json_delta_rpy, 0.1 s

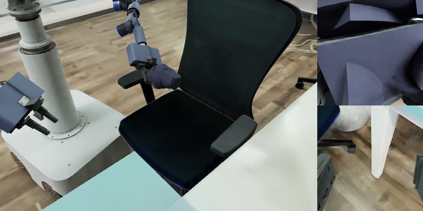R 374 -299 875, 63 34 -70, 48 -88 1, 41. L 368 152 783, 69 -53 -49, -33 -83 44, 37. Camera 906 -510 1353, -46 62 -64, 80 60 0

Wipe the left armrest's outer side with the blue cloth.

{"right": {"grip": 0.50}, "left": {"position": {"x": -0.8, "y": 9.0, "z": 0.5}, "rotation": {"roll": -1.0, "pitch": -2.8, "yaw": 0.6}, "grip": 0.32}}
